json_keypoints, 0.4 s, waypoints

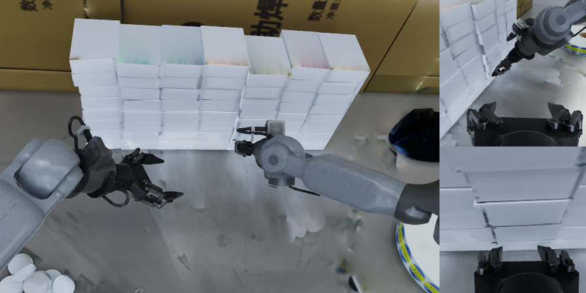R 696 -104 58, 66 0 -75, 0 -100 0, 63. L 479 134 236, 34 -74 -58, -91 -42 0, 89. Camera -4 202 1010, 58 -19 -79, -11 -98 15
{"right": {"points": [616.7, -104.6, 148.1, 696.1, -62.9, 58.2, 696.3, -146.1, 58.2]}, "left": {"points": [438.7, 223.3, 305.4, 429.6, 111.5, 236.1, 529.2, 156.9, 236.2]}}

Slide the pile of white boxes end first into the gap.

{"right": {"points": [634.9, -105.0, 152.6, 716.7, -64.4, 64.5, 715.9, -146.7, 64.3]}, "left": {"points": [438.7, 223.3, 305.3, 429.6, 111.5, 236.0, 529.2, 156.8, 236.1]}}
